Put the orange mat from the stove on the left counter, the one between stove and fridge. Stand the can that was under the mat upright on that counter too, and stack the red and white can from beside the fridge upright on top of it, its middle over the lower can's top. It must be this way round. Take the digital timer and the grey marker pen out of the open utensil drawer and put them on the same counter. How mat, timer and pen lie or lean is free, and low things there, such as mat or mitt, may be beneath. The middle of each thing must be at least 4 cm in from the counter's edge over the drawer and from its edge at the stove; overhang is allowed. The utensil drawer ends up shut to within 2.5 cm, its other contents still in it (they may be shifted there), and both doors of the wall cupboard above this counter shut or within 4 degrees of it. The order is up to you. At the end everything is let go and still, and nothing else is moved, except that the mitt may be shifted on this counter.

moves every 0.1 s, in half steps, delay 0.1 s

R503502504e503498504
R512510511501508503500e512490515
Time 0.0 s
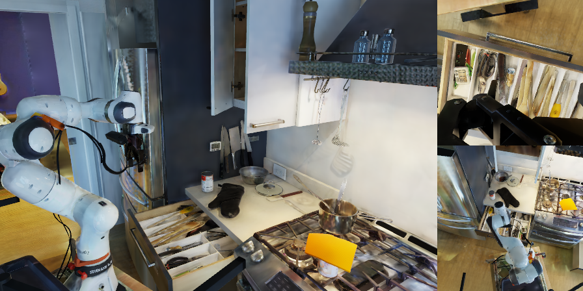C518 R409631564499600496434503575088e360564458

R528522525499516506500e529478532
R548540542500528509500e547464553
R570560557500538513500e568454579
R589582567496548516500e589448603
R605604571494558517500e607448626
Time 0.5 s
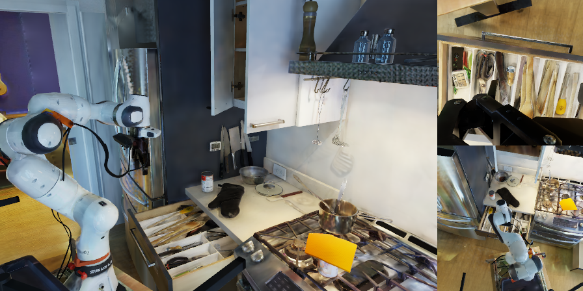C518 R415637568495600497443500582088e365560464

R621628570489566517500e622454644
R634650563486572515500e635466660
R645672551480578512500e644484671
R652694532476582508500e650504678
R654714510471582503500e653526680
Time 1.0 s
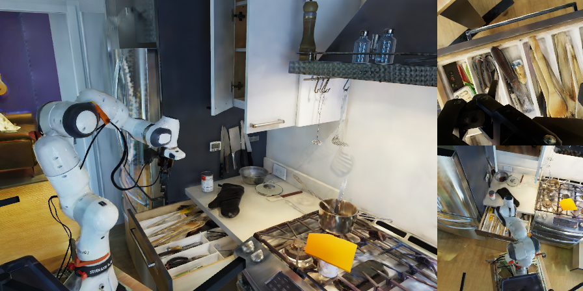C518 R437664577483598497483500599088e385554487

R651726484467582499500e651548677
R644732458464580495500e643568669
R636730434462576490500e634586657
R625720415462570486500e621598642
R614704403464564482500e605604625
